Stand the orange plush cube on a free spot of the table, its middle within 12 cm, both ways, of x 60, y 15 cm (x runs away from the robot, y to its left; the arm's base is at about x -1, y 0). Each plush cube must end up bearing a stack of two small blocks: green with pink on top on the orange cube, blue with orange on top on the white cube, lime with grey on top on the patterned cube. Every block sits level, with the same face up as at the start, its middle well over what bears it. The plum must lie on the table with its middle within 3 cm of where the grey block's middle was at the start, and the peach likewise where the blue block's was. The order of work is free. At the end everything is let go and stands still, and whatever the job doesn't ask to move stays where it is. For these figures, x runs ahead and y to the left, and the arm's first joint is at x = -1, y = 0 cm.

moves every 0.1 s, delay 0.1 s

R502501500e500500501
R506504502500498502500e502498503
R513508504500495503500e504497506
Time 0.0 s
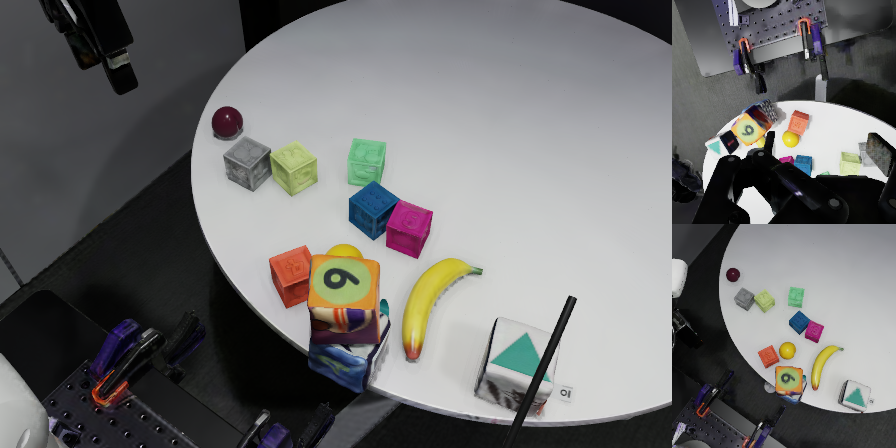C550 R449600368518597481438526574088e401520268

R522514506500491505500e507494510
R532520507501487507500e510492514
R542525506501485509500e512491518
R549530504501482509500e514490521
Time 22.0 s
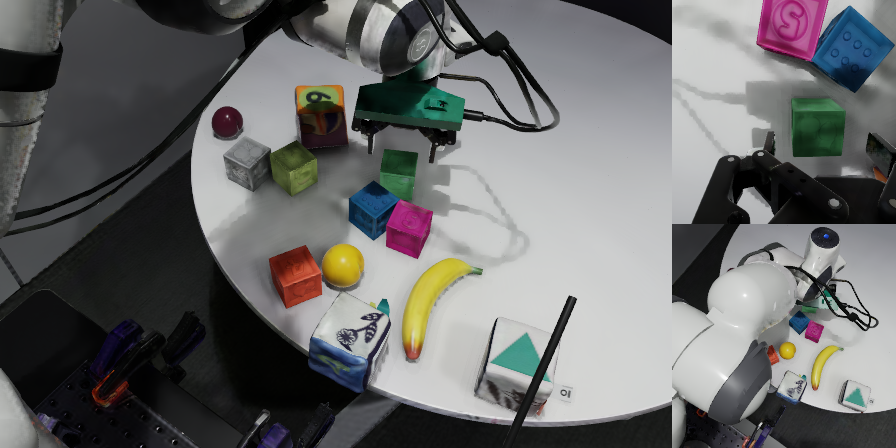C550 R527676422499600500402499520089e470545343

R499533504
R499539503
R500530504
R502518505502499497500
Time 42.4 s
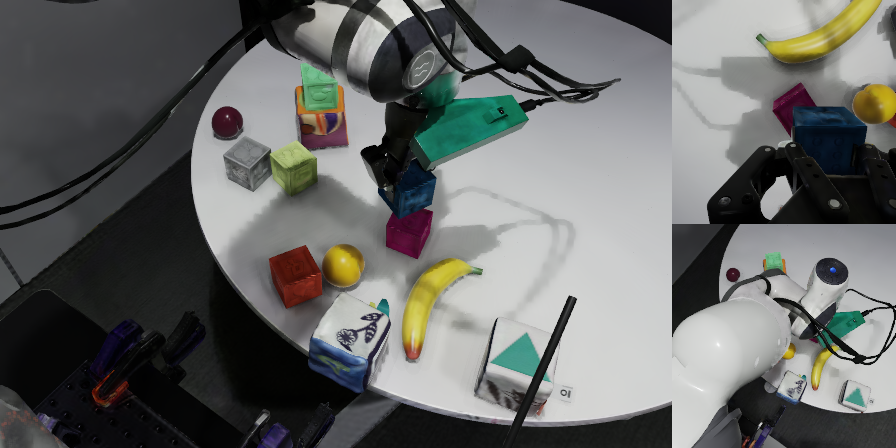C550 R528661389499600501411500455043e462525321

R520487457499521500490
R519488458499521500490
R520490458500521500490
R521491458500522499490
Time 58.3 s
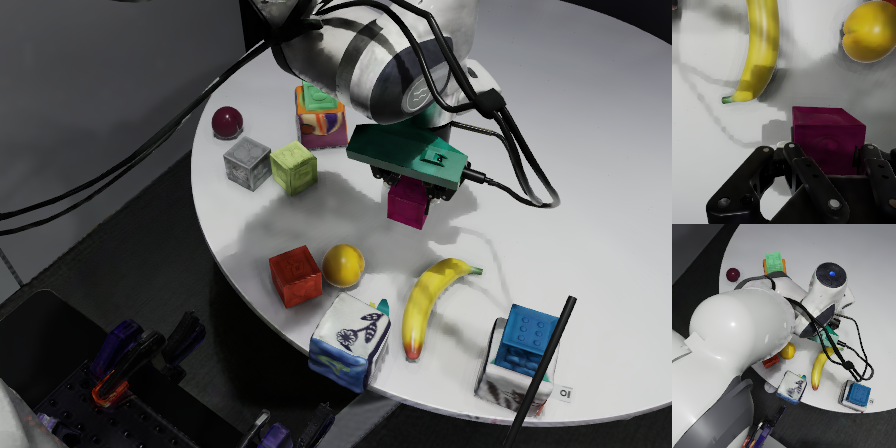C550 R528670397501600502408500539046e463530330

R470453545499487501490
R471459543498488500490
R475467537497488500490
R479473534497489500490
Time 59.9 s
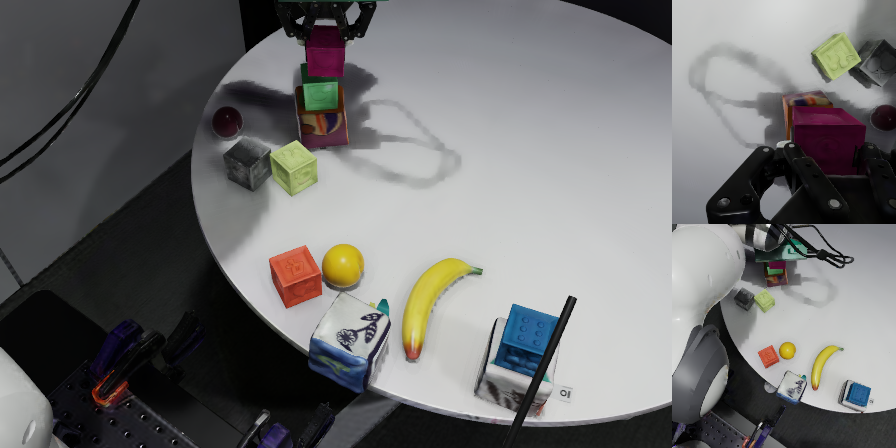C550 R497646447498600504400498496046e455534341

R498507522497495498490
R502509514497496498490
R505510508496497498490
R505511505496497497490
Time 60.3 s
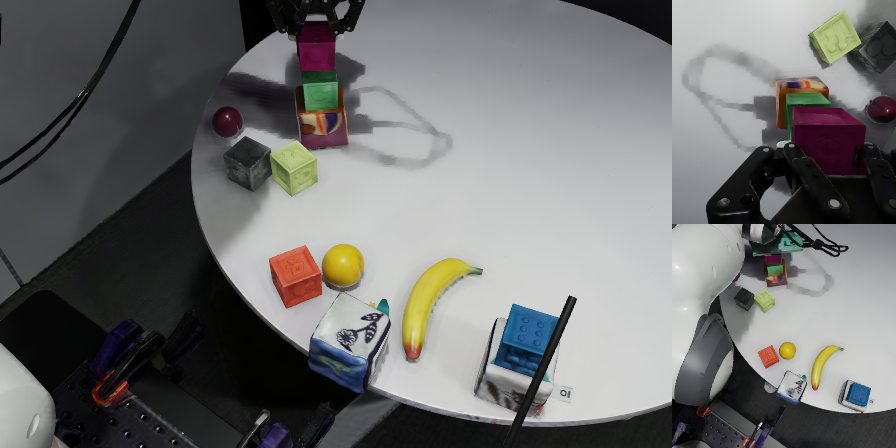C550 R495649452498600504400498491046e456538345

R505510504496498497490
R504509504497498497490
R504509504497498498490
R504509505498498497490
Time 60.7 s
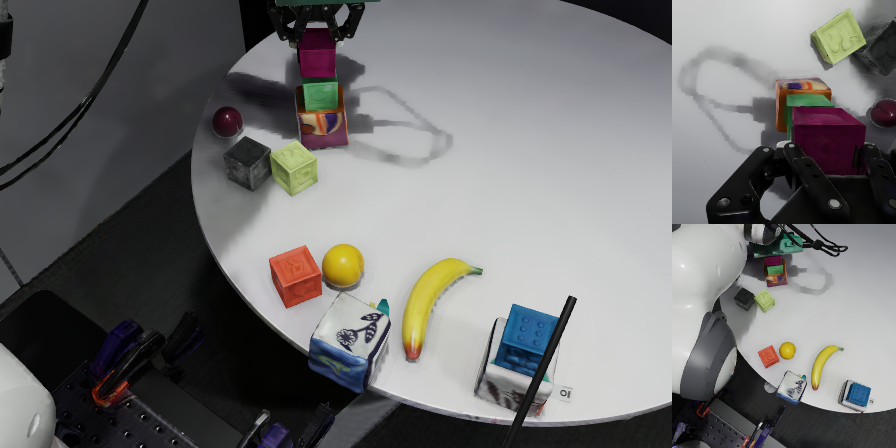C550 R495652452498600502401498490046e456540347

R505507505498498497490
R505505505498499497490
R505502506499499497490
R505501506499499497490
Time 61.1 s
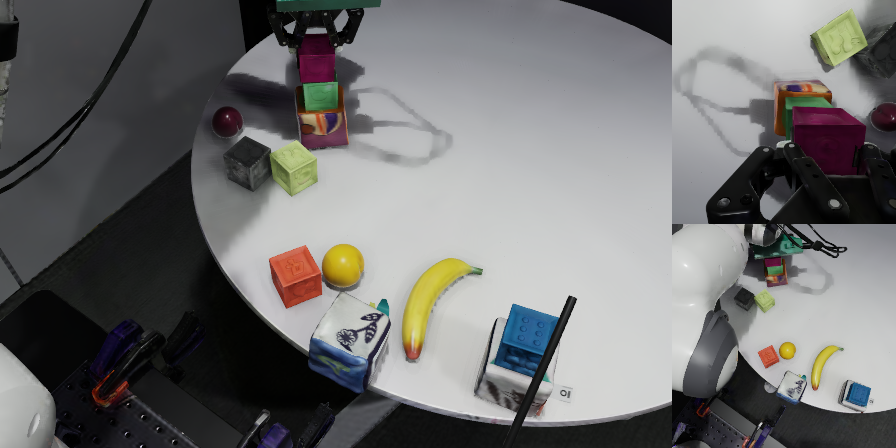C550 R495654452497600502401497489046e457541348

R505500505499499497490
R505500505499499497490
R504500504
R503501503499501499540
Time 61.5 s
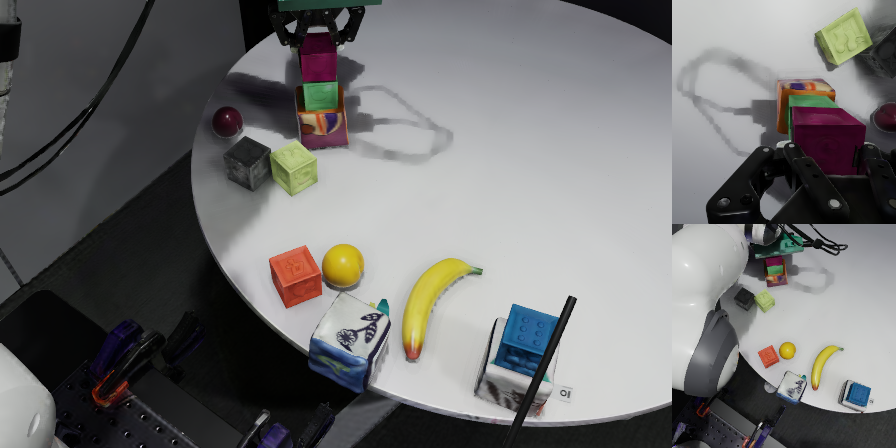C550 R496654453499600502401500487046e457542348

R501501501499502499540
R500500499499502500540
R499499498499502500536
R499499497499501500527
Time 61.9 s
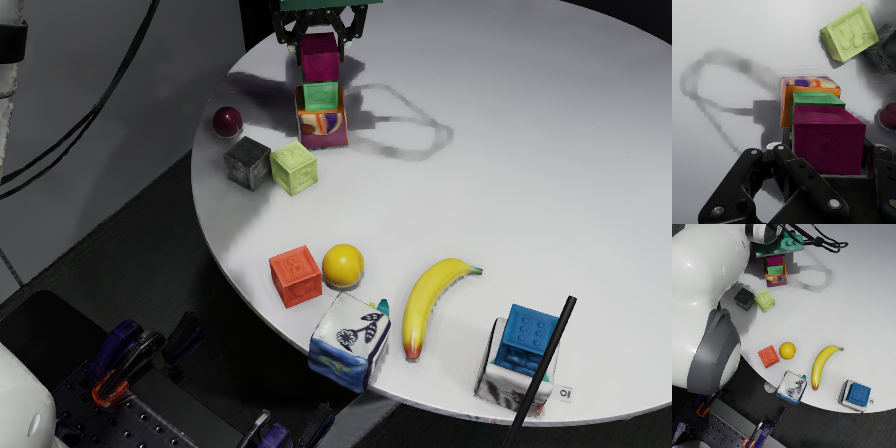C550 R496654454500600501401500488070e457542349

R499499497499501500519
R499499498499500500510
hold
hold
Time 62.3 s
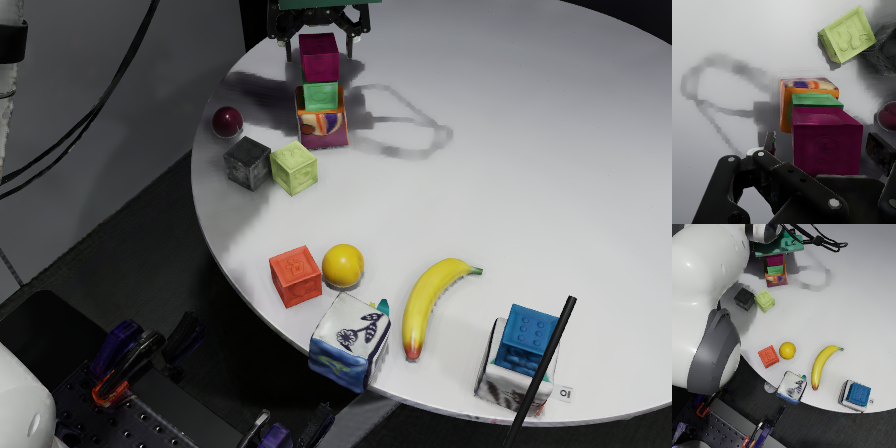C550 R496654453500600501401500488088e457542349

hold
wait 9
R500484499
R500469499
R499448496500497500500
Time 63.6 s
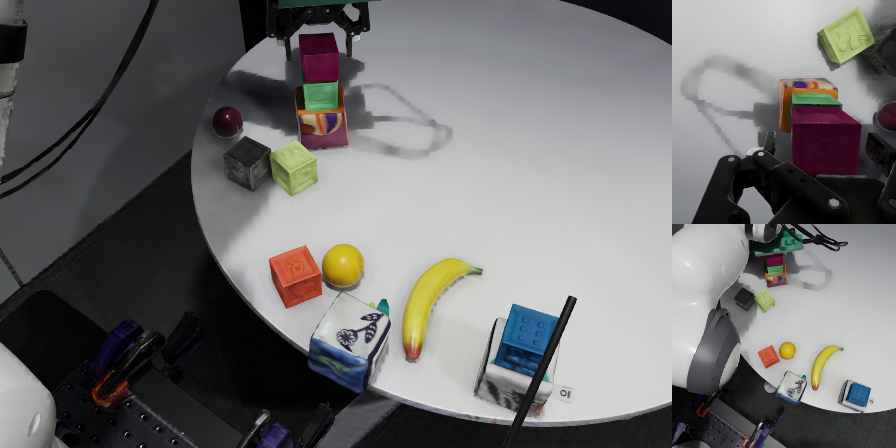C550 R496652453500600500401500488088e457541348

R498434492501494500500
R492434476501490501490
R488440461501486501490
R485468449500485502492
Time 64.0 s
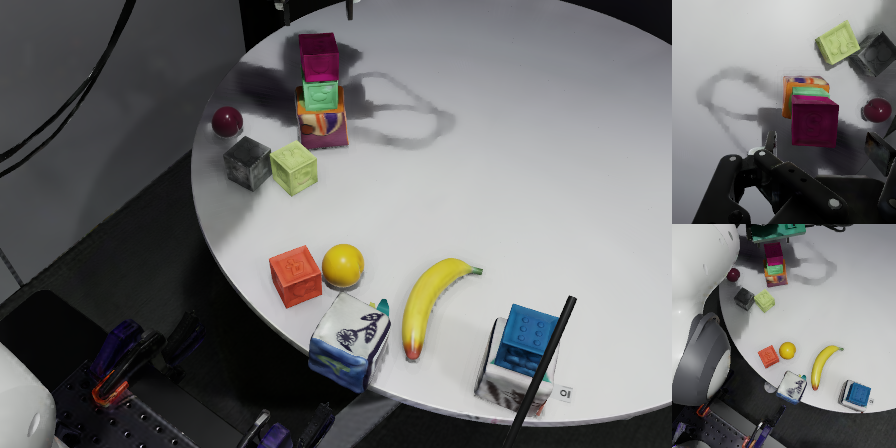C550 R496632451502600500402502482078e454534342

R483493442500485503500
R481511442500486503500
R483528452502487503500
R485537461503487503500
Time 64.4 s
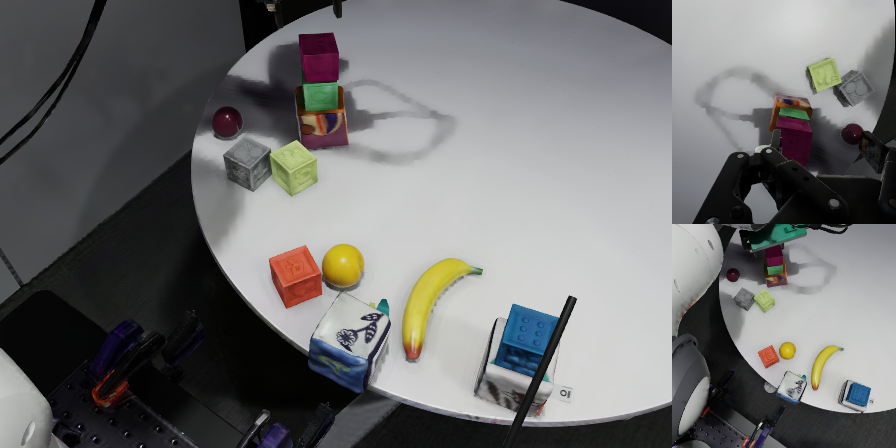C550 R492631437502600497405501469078e450527333

R486542467504488503500
R488545474504488503500
R491546479504488503500
R493546483504488503500
